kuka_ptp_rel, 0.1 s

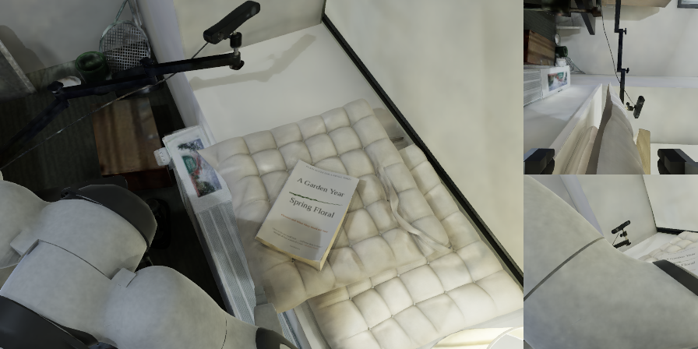R joints -33 56 -8 -96 59 70 154, 471 -153 75, 2 100 -2, -2 2 100, 74. Camera 419 -383 938, 12 51 -85, 97 -23 0

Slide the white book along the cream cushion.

PTP_REL {A1 0.51, A2 -2.35, A3 -1.01, A4 -3.30, A5 -1.20, A6 0.40, A7 -1.91}
GRIP(78.0)
